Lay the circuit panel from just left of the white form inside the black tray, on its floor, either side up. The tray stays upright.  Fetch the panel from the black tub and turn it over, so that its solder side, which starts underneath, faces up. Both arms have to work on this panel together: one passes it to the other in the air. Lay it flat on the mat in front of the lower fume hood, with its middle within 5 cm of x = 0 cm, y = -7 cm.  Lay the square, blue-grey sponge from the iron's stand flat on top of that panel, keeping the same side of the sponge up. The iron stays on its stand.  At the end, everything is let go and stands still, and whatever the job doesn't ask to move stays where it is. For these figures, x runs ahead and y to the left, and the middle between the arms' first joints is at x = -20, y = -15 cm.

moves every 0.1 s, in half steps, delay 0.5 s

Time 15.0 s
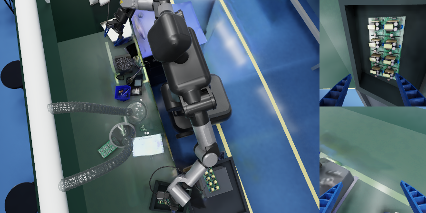C576 R402803453444559442428499569102e497735468 L518826168495592462513539591077e556741247

L526502499496512495500e519492501
L552506500496522488500e537484504
L574508506496530482500e550476506
L591508513496538478500e565466509
L609510526497546473500e571454511
L619512540501548471500e573444515
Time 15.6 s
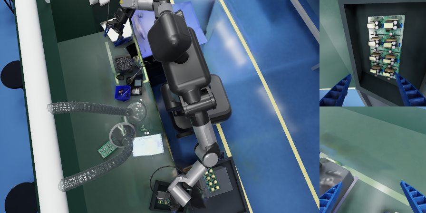C576 R402803453444559442428499569102e497735468 L520826168494592461517540590077e559739248

L627512556505550469500e567436516
L628510569508550469500e562428517
L631508581511548471500e553424515
L626504589516544474500e541424515
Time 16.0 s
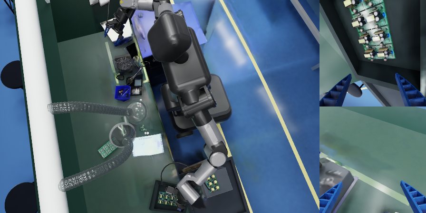C576 R402803453444559442428499569102e497735468 L536827170496591459547538580077e570732249

L622500591517538476500e530428514
L606496585515530479500e520436509
L592492575513524482500e513446509
L567492557511518488500e508460506
